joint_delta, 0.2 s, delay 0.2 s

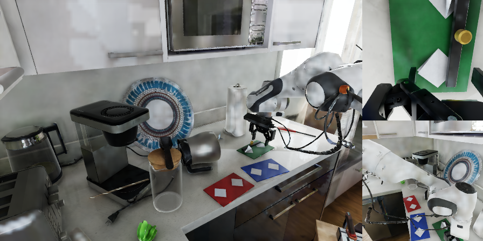R joints -37 31 -17 -95 14 128 53, 439 -535 23, 5 -2 -100, 92 -38 5, 76. Camera 281 533 576, 49 -78 -38, -85 -52 -3

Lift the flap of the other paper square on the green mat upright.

R500511504504500504482511
